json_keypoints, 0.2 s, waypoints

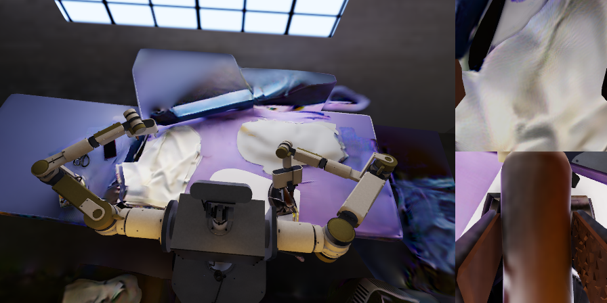R 270 -323 114, -55 -18 -82, -33 95 1, 39. L 504 444 221, 25 9 -96, 31 -95 -1, 84. Camera -168 -22 1323, 49 2 -87, 8 -100 2
{"right": {"points": [336.2, -300.4, 211.6, 280.0, -350.4, 113.5, 260.8, -294.7, 113.9]}, "left": {"points": [474.1, 432.9, 336.8, 519.8, 394.5, 220.4, 488.0, 493.5, 221.8]}}

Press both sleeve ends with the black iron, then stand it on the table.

{"right": {"points": [335.9, -300.4, 207.6, 273.5, -332.0, 109.6, 267.1, -313.1, 109.6]}, "left": {"points": [474.2, 435.0, 336.2, 520.0, 397.0, 219.8, 487.7, 495.8, 221.2]}}
